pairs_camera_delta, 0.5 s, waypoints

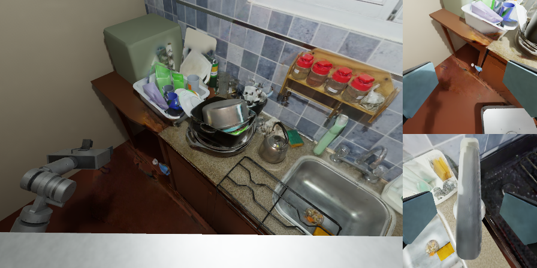R 860 329 586, 56 42 72, 23 75 -62, 82. L -388 62 725, 1 -16 99, 100 2 -1, 82. Base. Camera 1020, 0 -64 -77

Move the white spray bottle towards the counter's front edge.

R: position x=+1 y=+0 z=+3 rotation rx=+0.0 ry=+0.0 rz=+0.0 grip=-40 | L: position x=+0 y=+0 z=+0 rotation rx=+0.0 ry=+0.0 rz=-0.1 | base forward=+0 left=+0 turn_left=+0.0
